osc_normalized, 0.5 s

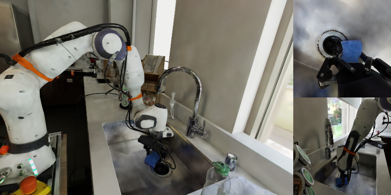R 555 -32 -164, 0 0 -100, -47 88 0, 85. Camera 155 -610 452, 46 83 -32, 89 -46 7

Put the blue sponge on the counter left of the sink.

[0.002, 0.001, 0.000, -0.002, 0.003, 0.001, 0.47]
